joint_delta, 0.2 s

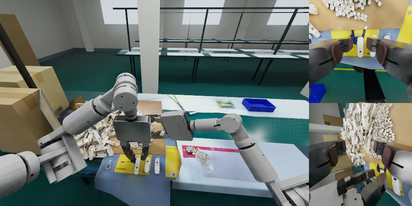R joints 142 -75 -117 -85 67 69 62, 609 56 120, 43 77 -46, -23 -40 -89, 101. L joints -146 -104 149 -90 -47 121 -78, 470 90 37, 4 0 -100, -8 -100 0, 54. Torso joints 172. Base. Camera 57 -1 662, 83 0 -55, 0 -100 0

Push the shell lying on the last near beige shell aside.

L491496493501494507498504
